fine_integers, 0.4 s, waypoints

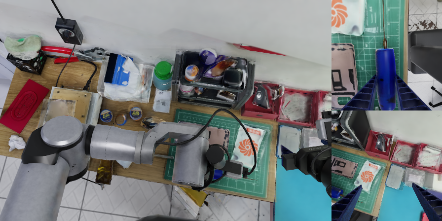R 342 -318 186, 55 15 -82, 27 -96 0, 103. L 259 -92 37, -2 -26 -97, -100 6 1, 35. Camera 168 9 961, 27 3 -96, 13 -99 0
34243,-31813,18605,-29002,-4064,-9011,10340,25854,-9244,3698,20100,-21374,2605,3525

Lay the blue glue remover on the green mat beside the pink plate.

34243,-31813,18605,-29002,-4064,-9011,10340,25865,-9382,2878,20025,-21445,2591,4864
